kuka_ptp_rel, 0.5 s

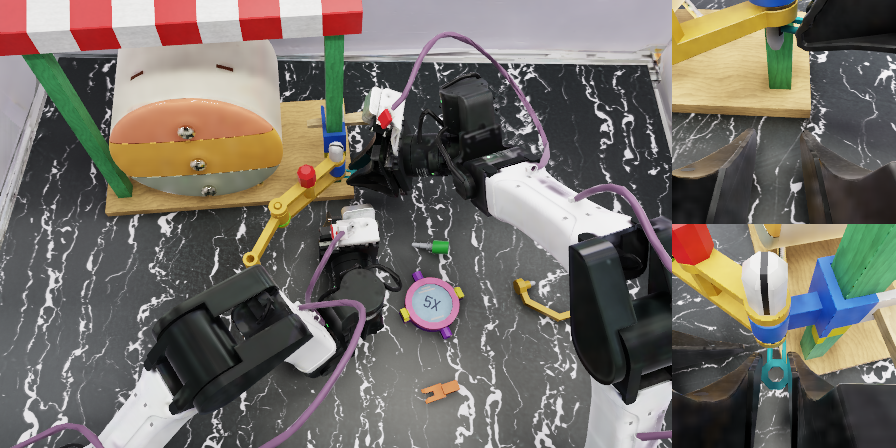R joints 20 120 83 3 -55 -31, 448 -7 114, 15 93 -33, 99 -15 4, 20. L joints -52 137 61 75 -62 -1, 408 12 41, 98 18 0, 18 -98 1, 33. Camera -7 10 853, 44 1 -90, 3 -100 0

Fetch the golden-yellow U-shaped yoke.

R: PTP_REL {A1 -1.51, A2 -1.53, A3 -1.12, A4 -1.49, A5 -1.18, A6 -1.80}
R: GRIP(33.2)
L: GRIP(32.6)
